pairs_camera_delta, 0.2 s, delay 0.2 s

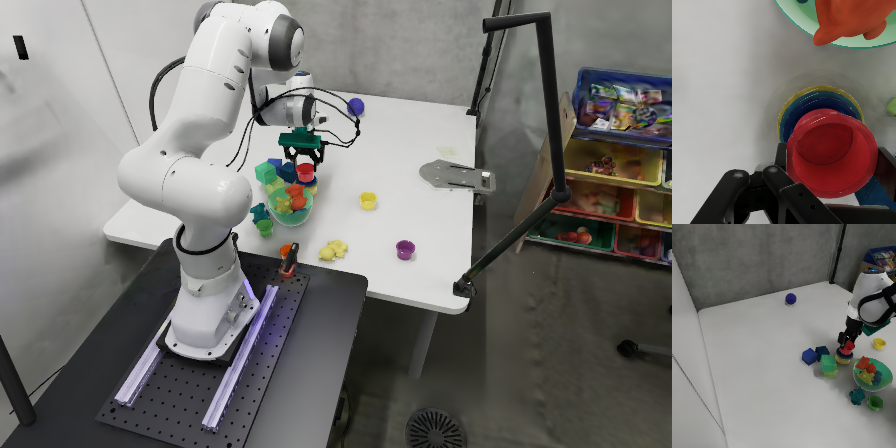R -108 -196 1428, 1 74 68, -98 -11 13, 69. Camera 940, -1 -73 -69

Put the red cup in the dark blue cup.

position x=+1 y=+16 z=+25 rotation rx=+0.3 ry=-0.1 rz=-0.1 grip=-15
